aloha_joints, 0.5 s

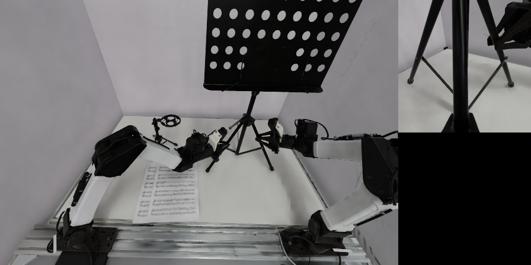R joints -2 87 42 15 -59 -35, 368 -266 186, 47 84 -26, -88 45 -15, 14. L joints -55 128 77 44 3 4, 352 -119 153, 52 -84 -15, -85 -52 -6, 13. Camera -169 14 676, 76 -1 -66, 1 -100 2
[-0.961, 2.239, 1.350, 0.762, 0.048, 0.064, 0.14, -0.032, 1.526, 0.737, 0.269, -1.030, -0.617, 0.15]

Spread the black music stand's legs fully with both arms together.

[-0.945, 2.283, 1.367, 0.708, 0.061, 0.032, 0.00, -0.029, 1.594, 0.773, 0.173, -0.963, -0.653, 0.00]
